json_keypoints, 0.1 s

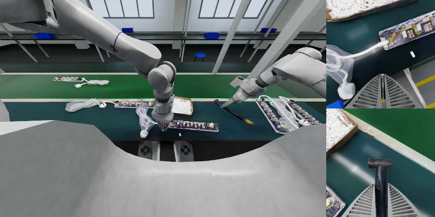R 227 -418 88, 26 19 -95, 56 -83 -1, 25. L 42 24 85, -1 0 -100, -44 -90 1, 5. Base. Head 0 48. Camera -236 26 568, 67 0 -74, 0 -100 0
{"right": {"points": [195.6, -440.6, 201.7, 214.2, -399.2, 88.4, 239.7, -436.7, 87.9]}, "left": {"points": [43.0, 24.3, 204.6, 36.5, 12.9, 84.6, 47.3, 35.1, 84.5]}, "base": [0.0, 0.0, 0.000], "head": [0.000, 0.832]}

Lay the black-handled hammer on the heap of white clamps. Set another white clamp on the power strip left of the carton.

{"right": {"points": [207.7, -399.7, 204.7, 232.8, -366.9, 91.5, 244.7, -383.0, 91.3]}, "left": {"points": [74.0, 66.2, 214.4, 68.8, 57.2, 94.5, 80.4, 74.3, 94.5]}, "base": [-0.3, 0.0, 0.001]}
